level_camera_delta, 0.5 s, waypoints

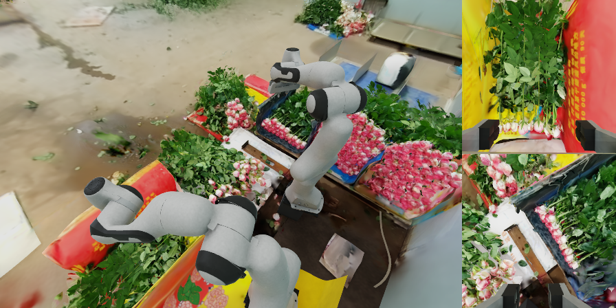R 321 812 1103, -1 100 -2, 95 1 30, 26. L -439 872 331, 0 100 0, -75 0 66, 77. Camera 1251, 0 79 61, 100 0 0

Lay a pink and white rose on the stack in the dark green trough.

R334567377502462499501 L500500500500500500501
